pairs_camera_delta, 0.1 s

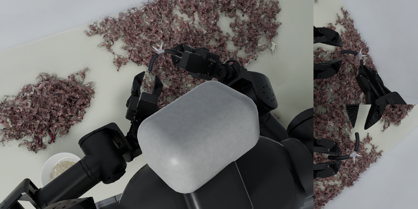R 58 -162 1081, -56 -36 75, 32 -93 -20, 13. L -22 -88 1069, 15 -77 62, 95 28 11, 32. Camera 1162, 0 -18 -98

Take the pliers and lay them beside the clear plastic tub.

R: position x=+0 y=+0 z=+0 rotation rx=-0.1 ry=+0.0 rz=+0.0 grip=-13 | L: position x=+2 y=-21 z=+12 rotation rx=+0.2 ry=-0.2 rz=-0.4 grip=+1
